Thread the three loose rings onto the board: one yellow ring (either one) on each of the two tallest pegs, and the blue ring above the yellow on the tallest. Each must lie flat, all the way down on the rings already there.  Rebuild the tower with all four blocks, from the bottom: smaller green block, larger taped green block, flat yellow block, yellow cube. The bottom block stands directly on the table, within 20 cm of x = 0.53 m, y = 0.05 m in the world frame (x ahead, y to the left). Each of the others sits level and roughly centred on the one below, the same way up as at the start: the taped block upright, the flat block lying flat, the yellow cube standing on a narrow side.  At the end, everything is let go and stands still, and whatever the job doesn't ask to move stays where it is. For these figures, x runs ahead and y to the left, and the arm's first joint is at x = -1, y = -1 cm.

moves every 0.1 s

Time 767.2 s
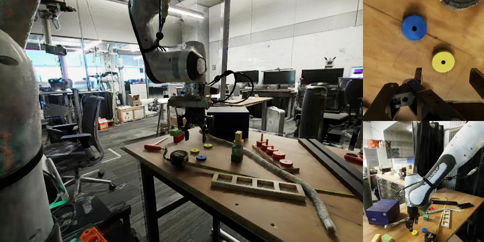C513 R511564424500600500410500543063e466433336

R499498499
hold
hold
R500500498
R500501498
R500501498
R500501498
R499501498
R499500498
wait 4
R501510501
R502521503
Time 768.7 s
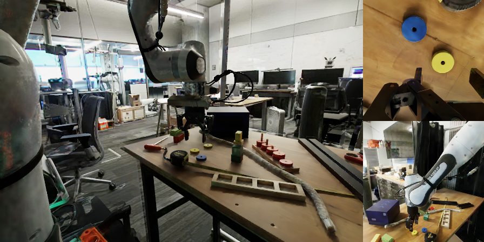C513 R511564424500600499410500543063e466433336

R502528504
R502534506
R502531508
R502525508
R503516508
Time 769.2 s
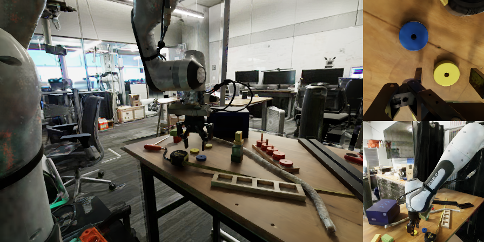C513 R510571423499600498410500543063e468435339

R503510508
R503507508
R503507508
R503507507502500499460
R502507507502500499460
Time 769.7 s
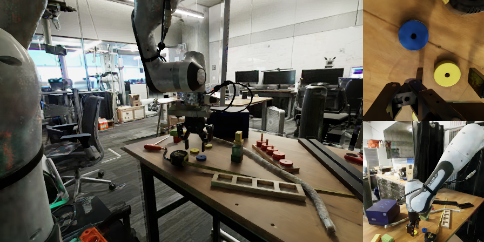C513 R510572423500600499410500543056e469436339

R502506506501500500460
R501505504501500500460
R501503503500500500460
R501501502500500500465
R501489502500500500465
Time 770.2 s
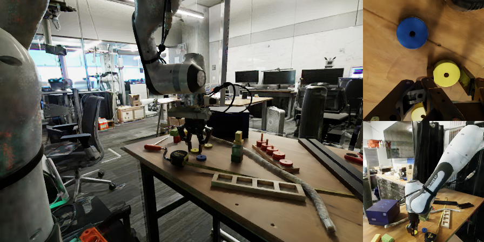C513 R511573424500600500410500543036e469436339

R501478502500500500465
R510461500
R518446496501499500490
R542444490501499499490
R562447485502498499490
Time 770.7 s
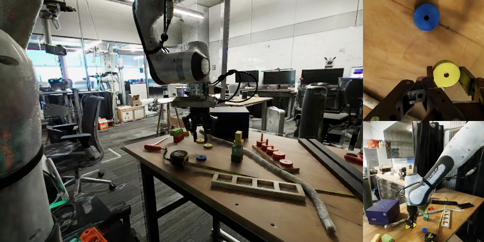C513 R519562425504600502410503544036e468434336

R578463481502497499490
R585477481502496499490
R587489484502495500490
R587496489503495500490
R588500493503495501490
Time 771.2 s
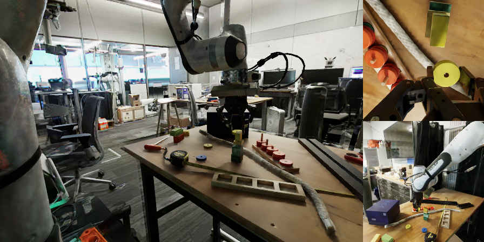C513 R552554417510599505410507543036e475436334

R589502495503495501490
R571507499502496502490
R554512502502496503490
R529514506501496504490
R512513508501496504490
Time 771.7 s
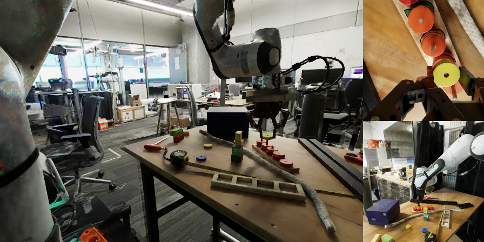C513 R575559414512599506410508542036e487445336

R503506508501497504490
R499500506501497503490
R498497505501497503490
R497497504501497503490
R497497504501497503490
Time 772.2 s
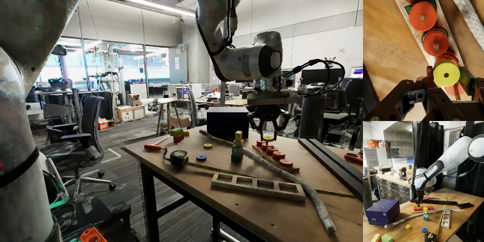C513 R576560415511599506409508541036e489447337

R497497504501497503490
R498497504501498503490
R499497503
R499498502
hold
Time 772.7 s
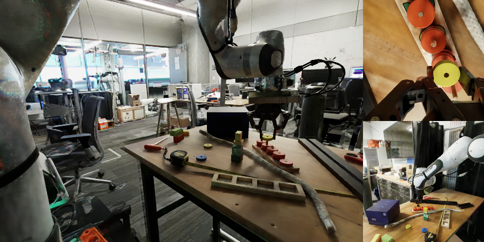C513 R576560416509599507408505540036e489448338

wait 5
R500502499
R500505500
R500506500
R501506501
R502504502501500499490
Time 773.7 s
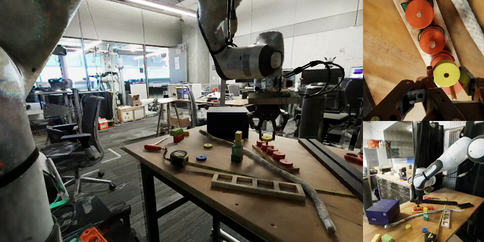C513 R575561416508599507408505539036e489448338

R503504503
R504504504502500498490
R505504504502500497490
R505505504502500497490
R505505504502500497490
R504507502501500499490
R503508502500500500490
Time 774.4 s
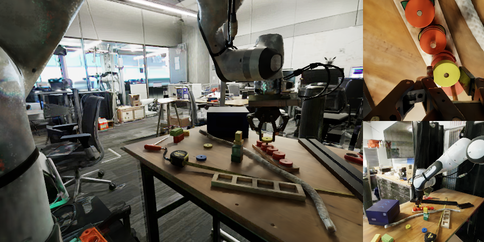C513 R576562417509599507408505539036e490449338

R503508501
R503508501499500501490
R502508501498500502490
R502507501497500503490
R502507501496500504490
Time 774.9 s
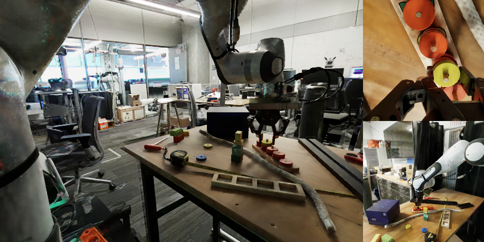C513 R576565417506600505408503539036e491451339

R502505501497500503490
R503504501
R502504501
R502504501
R501504501
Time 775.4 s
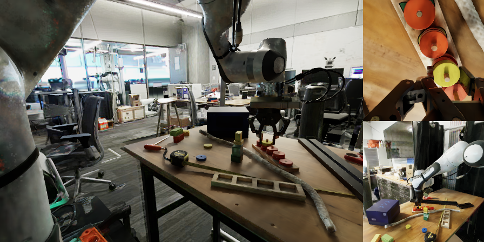C513 R576565417504600503408502539036e492452340

R501504501
R501504501
R501504501
R501504501500500499514
R501503501500500499514
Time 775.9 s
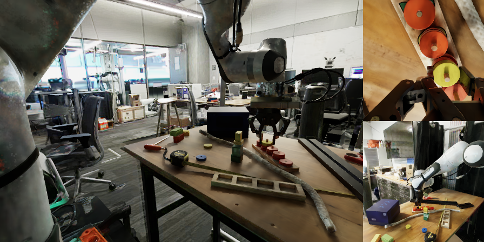C513 R576565417503600503408502539039e492453340

R501502501500500499514
R502500501500500499508
R503487501
R503475501
R502463501
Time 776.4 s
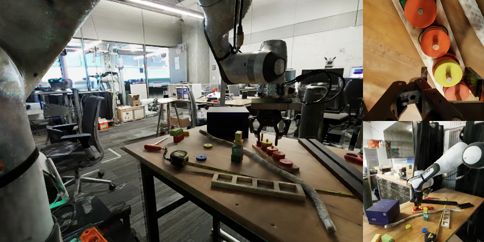C513 R577566418503600503408502540050e493453341

R499455499
R480458503
R462464507
R438475515498501501513
R420484518497503502513
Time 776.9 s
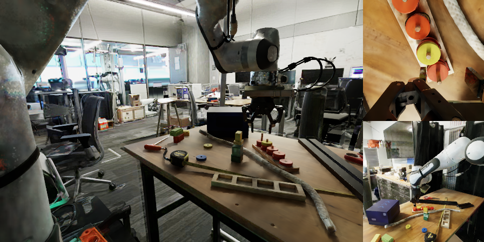C513 R570556424503600504407501538057e488449341

R410488518497504502510
R408489516497505502500
R411492513497505501500
R414495512497506500500
R428505507498506499500
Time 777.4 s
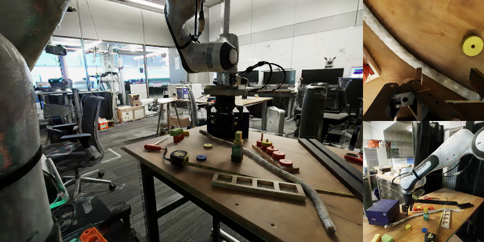C513 R537557436498600501408498539063e478444344

R442514504499505498500
R464518496499504498500
R481517490499504497500
R494509489500504497500
R500503490500503497500
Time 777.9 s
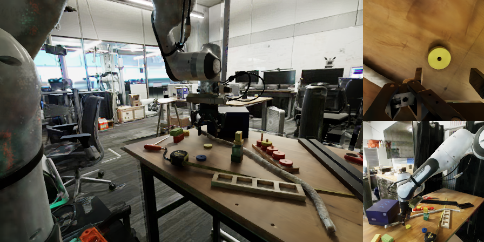C513 R525564439497600500409497541063e475443346

R502498491500503497500
R502496491500503497500
R502495491500503497500
R502495492500503497500
R501495492500502497500
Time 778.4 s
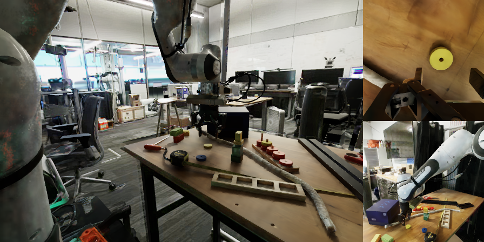C513 R525565438498600500409498542063e475443346

R499495492
R498494493
R498495495
R500497497
hold
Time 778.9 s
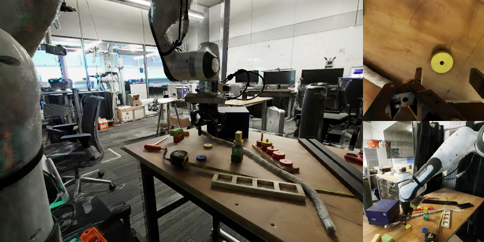C513 R525563436500600500410500543063e474441344

hold
R501502501
R501502502
R501502502
R501502502
R501502502
R501502502
R501502502
R501502502
R501502502
R501501502
R501501502
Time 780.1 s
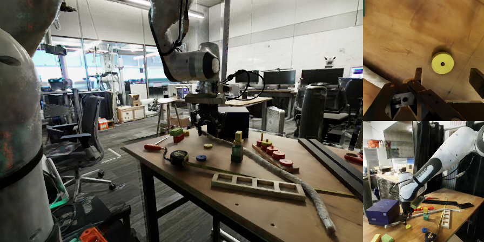C513 R525564436500600500410500543063e474441344

R501500502
R501500502
R501499502
R501499502
hold
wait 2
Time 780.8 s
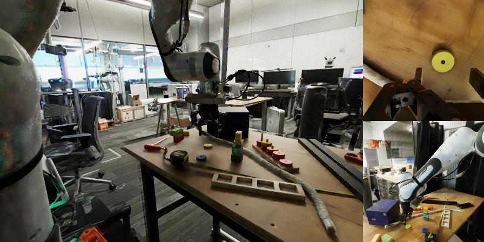C513 R525564437500600500410500543063e474441344

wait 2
R500510501
R501521503
R501528503
R502532504
R502525504
R502516503
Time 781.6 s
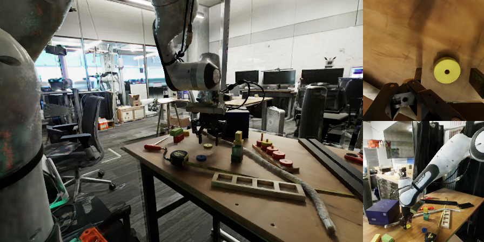C513 R525573437499600499409499542063e476445347

R501507503
R501501502
R500498502
R500498501
R500498500500500499460
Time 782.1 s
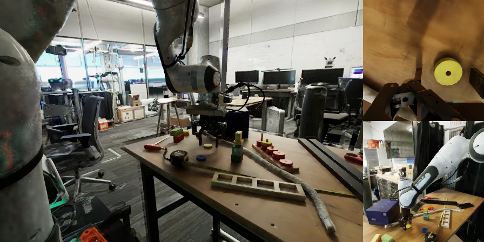C513 R525574437499600499409499542061e477446348

R500499500500501499460
R500498499500501499460
R499498499500501499460
R498499498500501500460
R497499498500501500465
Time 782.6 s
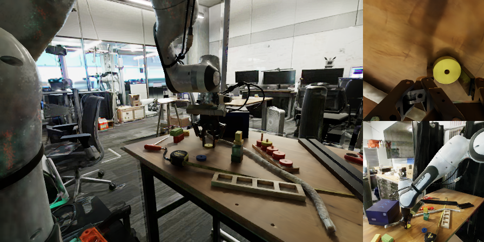C513 R526574437500600499409500542036e477446348

R497488497500501500465
R497476497500501500465
R503461496501501499490
R508449493
R526446487501500499490
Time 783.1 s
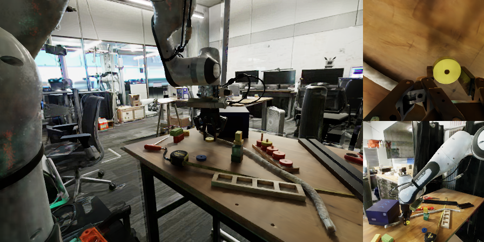C513 R528565438502600501409502542036e475443346

R542449483501499499490
R559461480502498499490
R568473479502497499490
R571485481503496499490
R572493484503496500490
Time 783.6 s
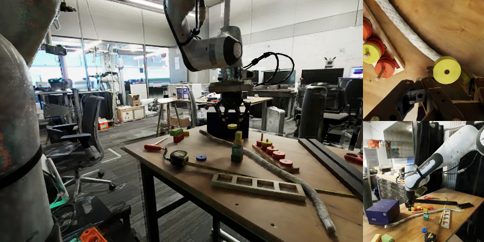C513 R551552431509600504410506542036e478441340

R572500488503496500490
R573504491503496501490
R558512495502496502490
R542518500501497503490
R523520504501497504490
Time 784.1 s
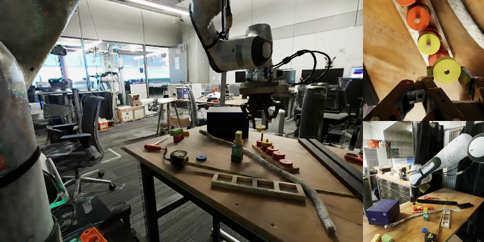C513 R574553425512599506409508541036e487447340

R510518507501497504490
R503511507501497504490
R501504506502498503490
R501500506502498503490
R500499505502498503490
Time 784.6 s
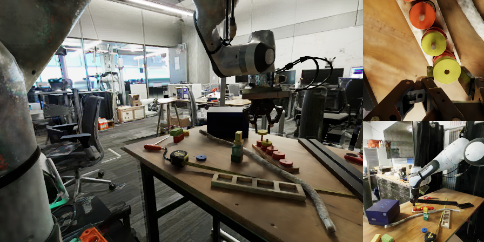C513 R575557426511599506409508541036e489451342

R500500505502498503490
R499500505502498503490
R500501503501498503490
R500501502
hold
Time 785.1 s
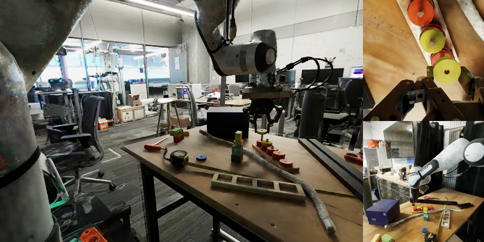C513 R575557427509599507408505539036e489451342

hold
hold
hold
hold
hold
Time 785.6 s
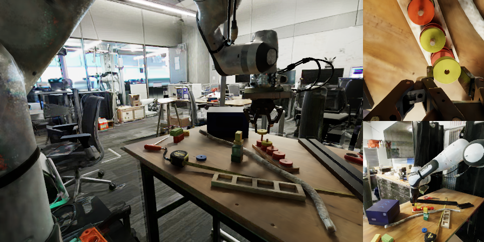C513 R575557427508599508408504539036e490452342

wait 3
R499502500
R498505501
R498505501
R499506501
R500505502500501499490
R502504503501501498490
R504503504502501497490
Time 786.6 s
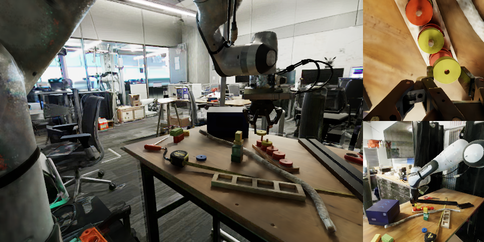C513 R575558427507599507408504538036e490452342

R505503506502501497490
R506503506502501496490
R505505506502501496490
R505506506502501496490
R504509504501501498490
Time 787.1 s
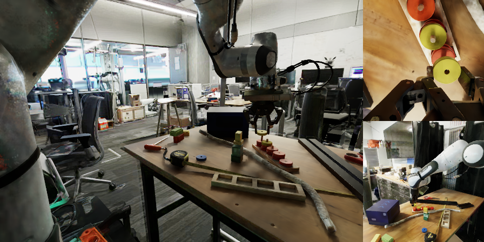C513 R576559428509599509408505539036e491453343

R503510502
R504511501499501499490
R504508502
R505509502499501500490
R504509501498501500490
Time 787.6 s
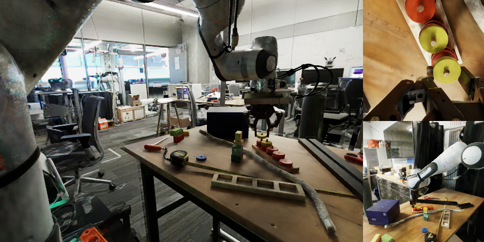C513 R576562428508599508408504539036e492454343

R504509501
R503509500497501501490
R503510500497501502490
R503509500496500502490
R503509501496500502490
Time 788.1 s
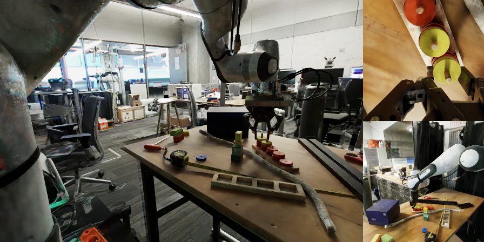C513 R576564428505600506408502539036e493457344

R503507501497500501490
R503504502
R503503502
R502503502
R502503502
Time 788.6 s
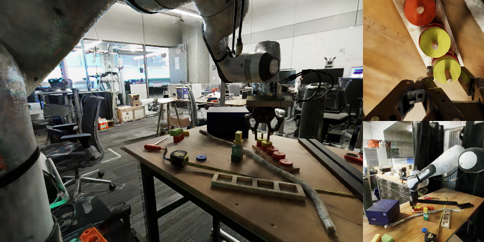C513 R576565428503600504408501539036e494459345

R502503502
R502503501
R502503500
R502503499
R501503498
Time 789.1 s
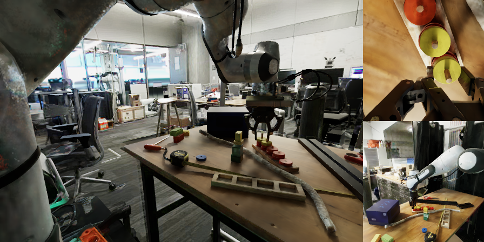C513 R576565429503600504408502538036e494459346

R501503498
R501503498
R501502498
R501502498500501500514
R501502498500501500514
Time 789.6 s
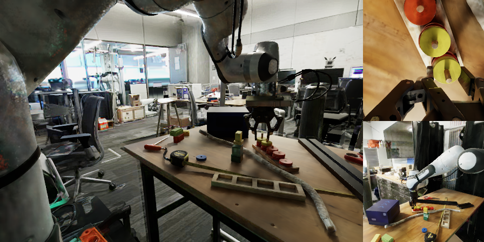C513 R576566428504600504408502538039e494459346

R501501498500501500514
R502499499500501500508
R502483501
R502469502
R500455501
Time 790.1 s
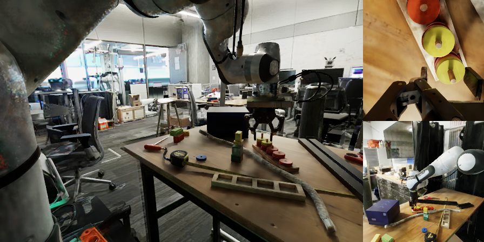C513 R577566428504600503408502539050e494460346

R497445499
R484438494
R471434490
R444445480499501502513
R419457471498502503513
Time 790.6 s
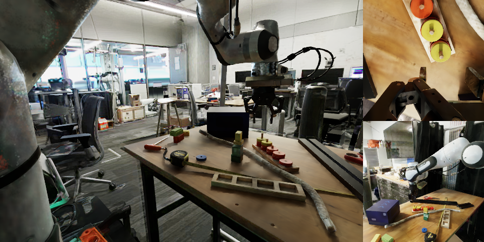C513 R574548429505600503408504538057e489452343

R400474463498503504510
R390485458498503504500
R388496455499504503500
R388503452500504502500
R393515452501504502500
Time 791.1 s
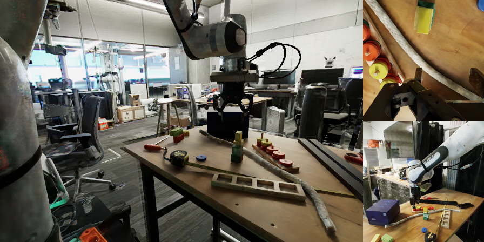C513 R542546420501600499408502539063e473435334

R397525453501504502500
R418535459501504501500
R436542465501504501500
R459536474502504500500
R475529481502503500500
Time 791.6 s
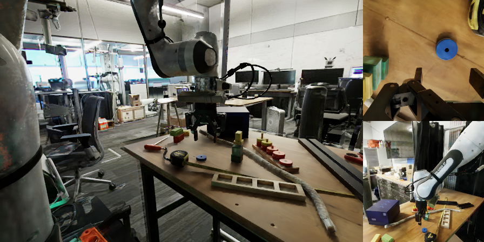C513 R518561410500600499409500541063e464429329

R485514487502503500500
R490505492
R492500494
R493498495
R493498494
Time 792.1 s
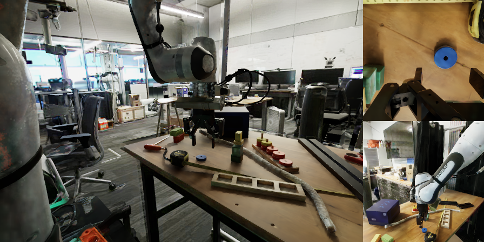C513 R517564409500600499409500541063e464429329

R493498494
R493498494
R494496495
R495495496
R497494497
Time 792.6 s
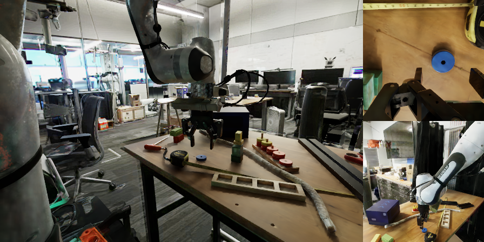C513 R515564408500600500410500543063e463429328

R499496498
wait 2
R500502501
R500502501
R500502502
R501502502
R501502502
R501502501
R501502501
R501502501
R501502501
R501501502
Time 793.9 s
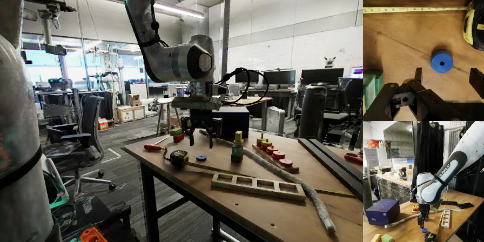C513 R515563407500600500410500543063e462428327

R501501502
R501500502
R502500502
R502499502
R501499502
hold
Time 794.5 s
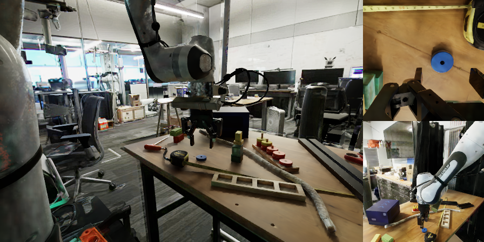C513 R515563408500600500410500543063e463428327

hold
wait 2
R501511501
R502521502
R502528502
R503532502
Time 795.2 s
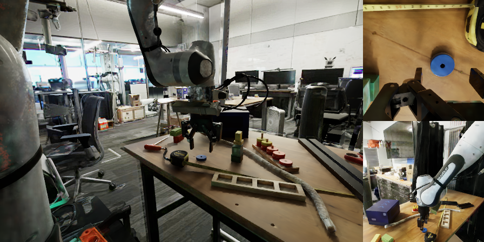C513 R514568408499600500410499543063e465430329

R504525501
R505517500
R506508500
R506502499
R505500499499499497500
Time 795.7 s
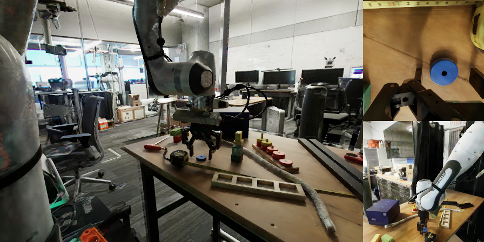C513 R514574409497600500410498543063e468432332

R505499498499499497500
R504500497499499497460
R504500497499500498460
R503499497500500498460
R501499498500501498460
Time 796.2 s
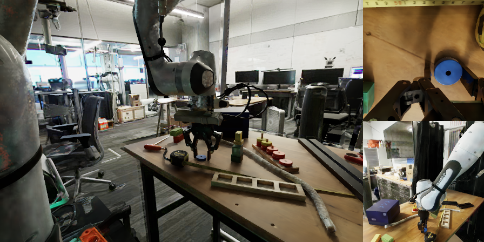C513 R516574408499600500409499542039e468432332

R499499499500501499460
R498499498500501499465
R497487498500501500465
R498474498500500500465
R498458497
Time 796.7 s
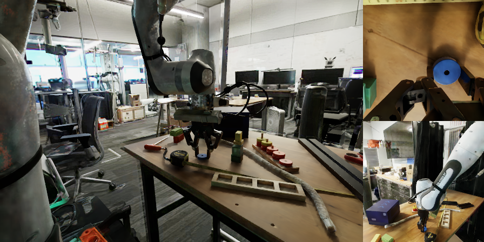C513 R516572409501600500410500543036e467431331

R497445496
R501437498
R506435501501500501490
R524441508502499501490
R542449513502498501490
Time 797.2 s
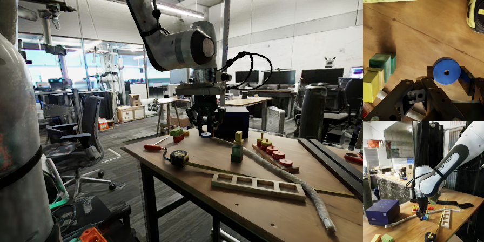C513 R521551410504600501410504544036e461427325

R559463517502497501490
R571476520502496501490
R577490524502495501490
R579500528502495501490
R581508531502495501490
